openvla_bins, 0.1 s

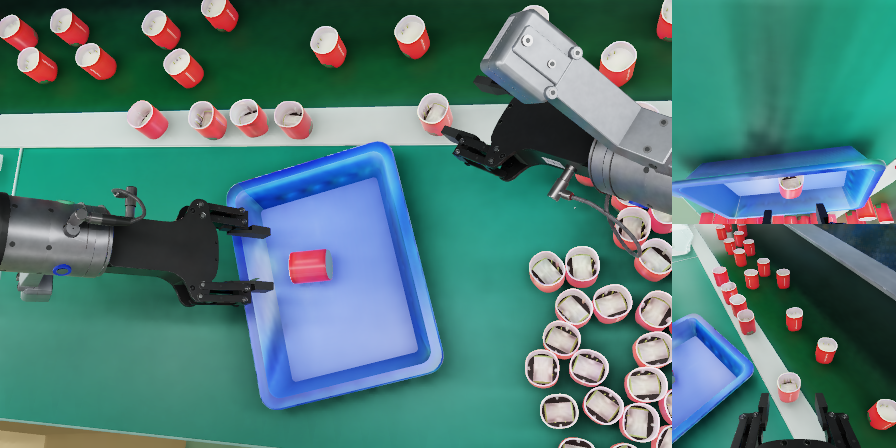R 118 -95 656, -55 -31 78, 55 -83 7, 44. L -74 31 696, 82 11 56, -6 -96 28, 43. Camera 707, -26 -24 -93

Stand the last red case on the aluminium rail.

128 128 128 128 128 128 159 129 128 128 128 128 128 159
